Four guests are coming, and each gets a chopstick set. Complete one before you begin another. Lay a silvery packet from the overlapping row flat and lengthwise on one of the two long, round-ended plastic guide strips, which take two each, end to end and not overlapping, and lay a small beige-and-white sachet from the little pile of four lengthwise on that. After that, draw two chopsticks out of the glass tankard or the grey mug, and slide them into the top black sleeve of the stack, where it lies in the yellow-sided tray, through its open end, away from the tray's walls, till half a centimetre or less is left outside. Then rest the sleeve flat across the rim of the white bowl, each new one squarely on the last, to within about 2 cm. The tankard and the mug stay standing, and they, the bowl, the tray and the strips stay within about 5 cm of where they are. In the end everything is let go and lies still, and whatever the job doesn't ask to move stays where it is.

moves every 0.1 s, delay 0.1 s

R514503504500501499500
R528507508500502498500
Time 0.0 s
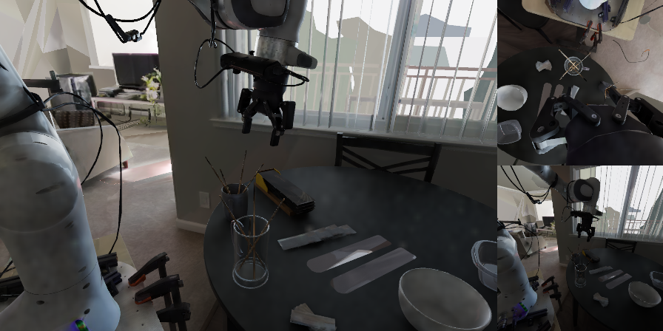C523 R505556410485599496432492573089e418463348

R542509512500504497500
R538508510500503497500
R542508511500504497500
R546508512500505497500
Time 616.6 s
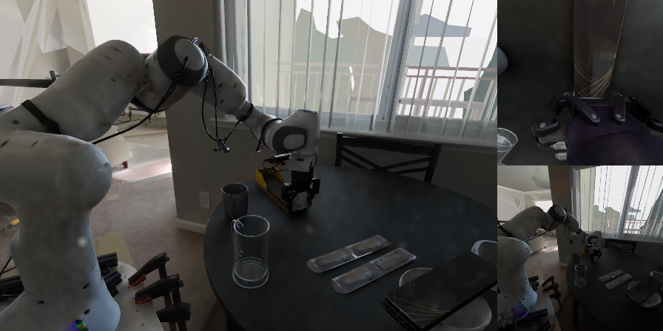C523 R546638472500600500591500541078e453519418

R501476498
R501454495
R500436493
R498423490
R496417488
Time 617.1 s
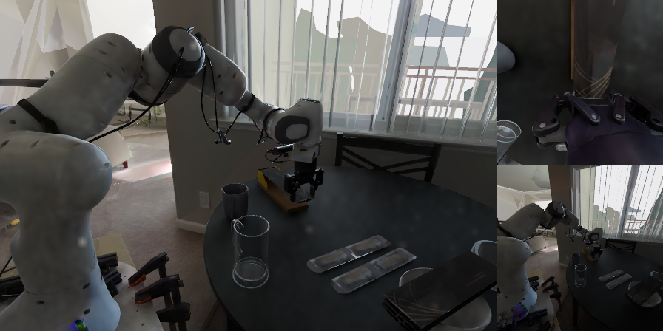C523 R548627472501600501591499541077e452514416

R496435476498505501490
R497455464498511501490
R499474454497516501490
R498488462497514501490
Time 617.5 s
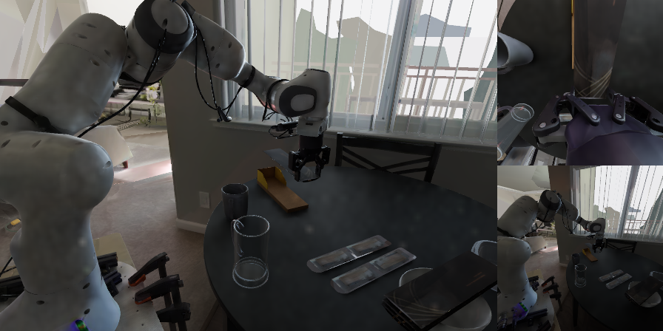C523 R550607466501600503593498537077e449502412

R498493461497514501490
R499493460497515500490
R502491456497517499490
R502491465498515499490
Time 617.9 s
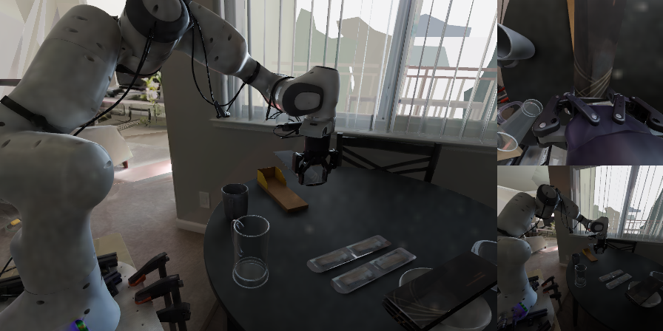C523 R551605454499600501597501524077e448498409

R503490464499515499490e497482486
R504491463499516498490e497482485
R506491458499518498490
R506491465499515498490
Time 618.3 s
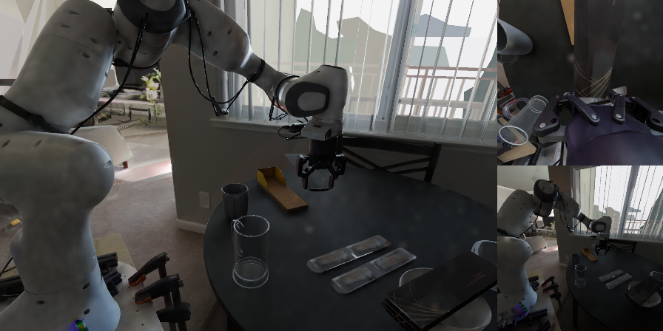C523 R552604442499600501599501510077e447494406

R507491463499515498490
R509491462499516498490
R510491457499518498490
R509492466499515498490
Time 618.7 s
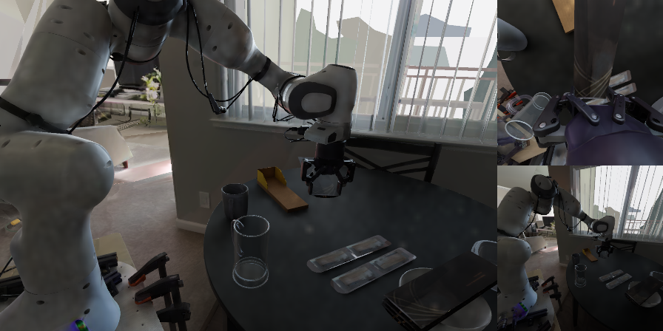C523 R554602431499600501600502496077e448491403

R509492465499515498490
R510492463499516498490
R511492458499518498490
R510492467500515498490
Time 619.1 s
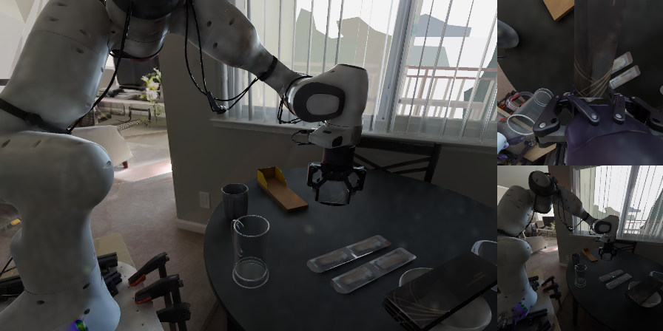C523 R556602419498600500598502482077e448489401

R511492466500515498490
R512491465501516497490
R513491460500518497490
R511492469501515497490
